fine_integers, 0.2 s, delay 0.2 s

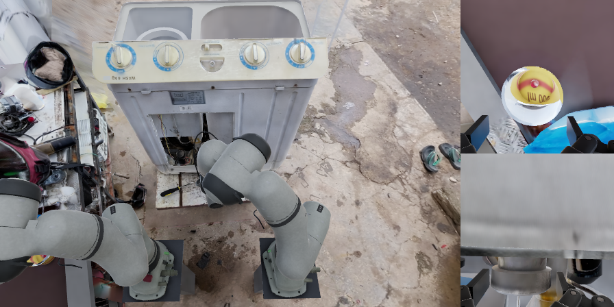R 520 62 193, 95 18 -24, -19 98 0, 78. L 32 790 235, 6 -3 -100, 19 98 -2, 88. Camera -175 -41 1361, 49 -1 -87, -2 -100 0
52049,6204,19308,-1762,18108,1336,7752,3217,78986,23543,2977,30658,-328,8820

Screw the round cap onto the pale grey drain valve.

51955,6115,19352,-3220,17958,2464,3777,3232,78974,23556,2975,30654,-322,8792
